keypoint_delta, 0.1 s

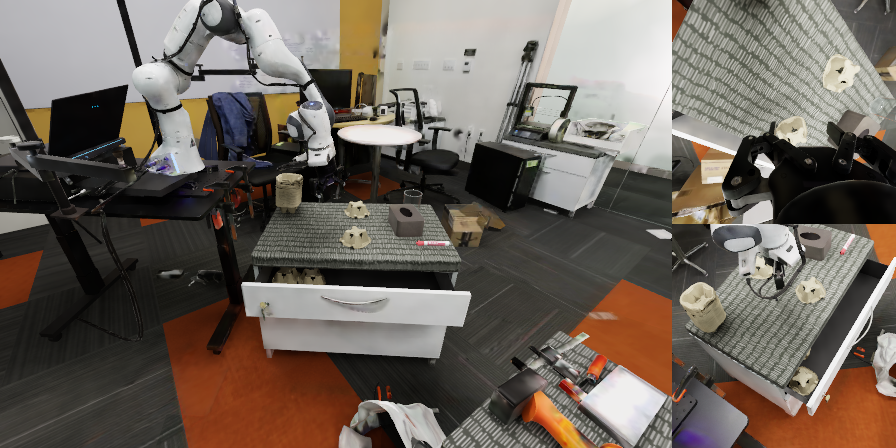R -14 441 1039, 17 98 14, 82 -22 53, 88. Camera 598, 0 47 88, 100 0 0

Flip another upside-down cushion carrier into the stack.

R517526506521491440504509468
